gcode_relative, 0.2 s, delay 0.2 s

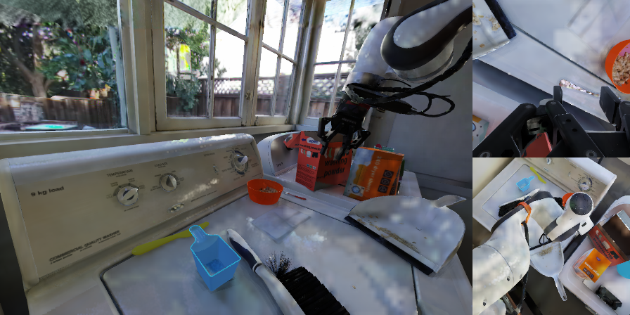R 613 133 221, 15 17 -97, 68 70 23, 45. Camera 339 680 339, 78 -57 -27, -58 -81 7

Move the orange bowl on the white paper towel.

G91 G1 X14.7 Y16.7 Z-13.5 A0.6 B-0.7 C-3.1 S45.4
